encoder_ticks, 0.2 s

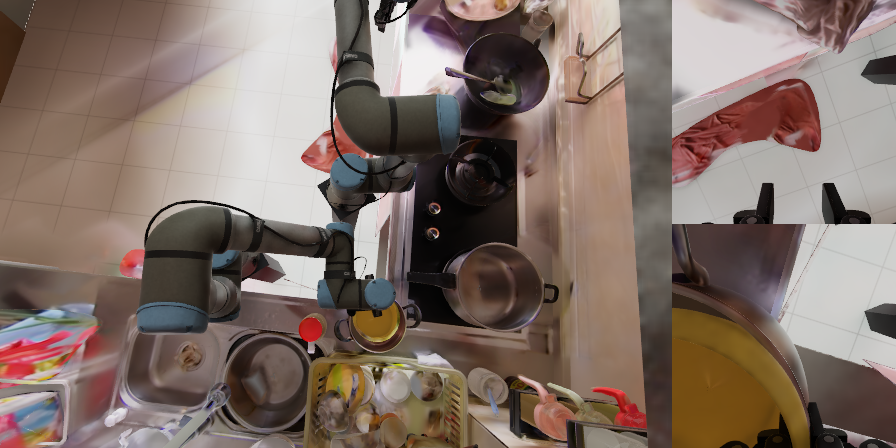R joints -32 -98 -122 -48 89 169, 361 91 701, 0 0 -100, -93 36 0, 11. L joints 60 -83 -99 -87 91 120, -321 564 942, 0 0 -100, 51 -86 0, 35. Camera 305 -10 1849, -18 11 -98, 53 85 0
1684,934,659,1497,3064,3966,11,2735,1103,927,1057,3081,3408,35

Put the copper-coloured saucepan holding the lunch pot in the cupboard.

1684,949,671,1471,3065,3966,0,2735,1103,927,1057,3081,3408,35
